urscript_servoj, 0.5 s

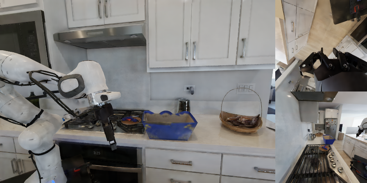R joints -29 -42 -22 -149 -27 126 -17, 232 -353 227, 11 -30 -95, 35 90 -25, 44. Camera 51 -812 519, 54 82 -17, 83 -55 -3
servoj([-0.4996, -0.7332, -0.3922, -2.6083, -0.4652, 2.2009, -0.2915])
rq_move(127)

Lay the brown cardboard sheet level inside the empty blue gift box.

servoj([-0.7952, -0.4634, -0.3928, -2.5793, -0.9398, 2.3723, -0.0259])
